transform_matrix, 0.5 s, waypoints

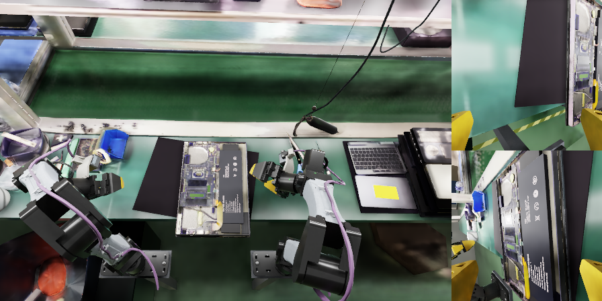R 248 -159 106, 40 73 -56, -7 -58 -81, 92. L 207 318 112, 34 -53 -77, 0 -82 57, 92. Camera -129 -26 913, 51 -2 -86, 0 -100 2
right matrix: 0.914 -0.072 0.399 0.248 -0.363 -0.584 0.726 -0.159 0.181 -0.809 -0.560 0.106; gripper: 0.092
left matrix: 0.940 0.001 0.342 0.207 0.195 -0.824 -0.532 0.318 0.282 0.567 -0.774 0.112; gripper: 0.092

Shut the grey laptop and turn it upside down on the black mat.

right matrix: 0.898 -0.056 0.437 0.254 -0.372 -0.627 0.684 -0.172 0.236 -0.777 -0.584 0.136; gripper: 0.093
left matrix: 0.940 0.001 0.341 0.207 0.195 -0.823 -0.533 0.318 0.280 0.568 -0.774 0.112; gripper: 0.093
